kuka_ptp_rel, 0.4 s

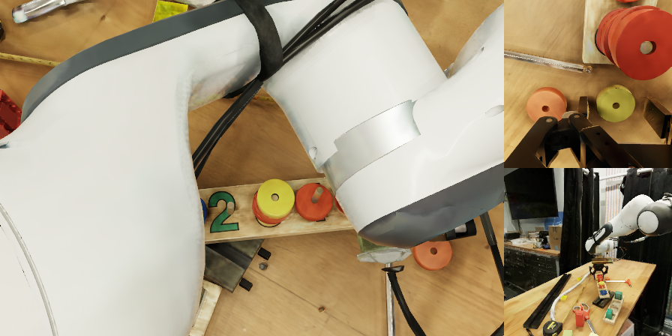R joints 2 40 -18 -87 15 126 19, 692 -154 14, 0 0 -100, 64 77 0, 53. Camera 461 -134 677, 20 17 -96, 64 -76 0

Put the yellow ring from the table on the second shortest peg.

PTP_REL {A1 -0.05, A2 0.25, A3 0.06, A4 0.23, A5 -0.02, A6 0.05, A7 -0.40}
GRIP(22.2)
